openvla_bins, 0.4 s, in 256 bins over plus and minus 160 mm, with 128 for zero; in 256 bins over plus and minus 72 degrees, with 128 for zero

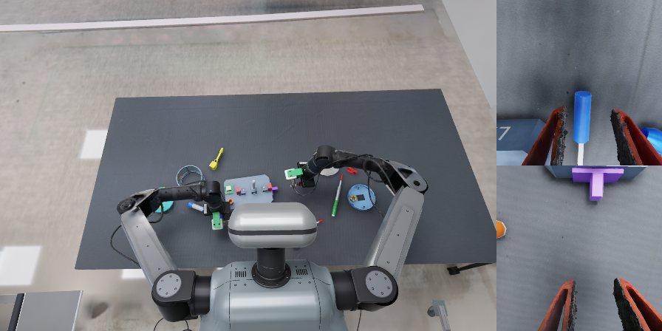R 211 66 1133, -24 41 88, -13 -91 39, 23. L -126 214 1168, 2 52 85, -100 9 -3, 32. Camera 1189, -2 -40 -92

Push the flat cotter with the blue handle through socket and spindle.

128 128 128 128 128 128 66 128 135 140 128 128 128 89
